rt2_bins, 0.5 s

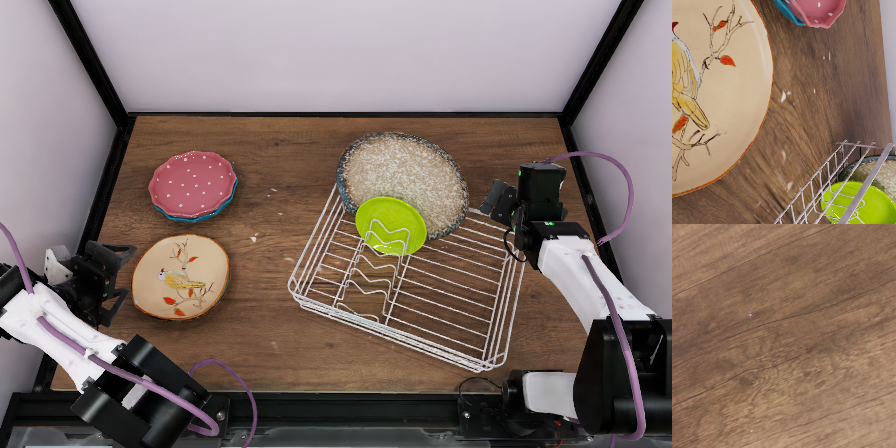R 365 -340 158, 72 -22 -66, -40 -90 -15, 88. L 199 371 192, 72 -34 -61, 52 -32 79, 83. Camera -178 7 935, 54 1 -84, 0 -100 -1

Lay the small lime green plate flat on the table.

0 128 128 128 128 128 128 0 128 128 130 127 129 127 0
